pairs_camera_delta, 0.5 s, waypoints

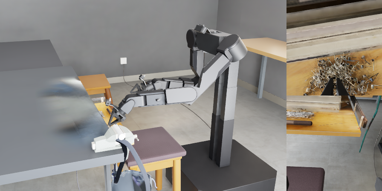R -59 -7 2146, -88 44 -19, -36 -34 87, 99. L -181 155 1770, -66 74 13, -18 -33 93, 4. Camera 787, 0 -94 -34

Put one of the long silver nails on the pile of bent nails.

L: position x=-8 y=+3 z=+1 rotation rx=+0.4 ry=-0.1 rz=+0.3 grip=-4
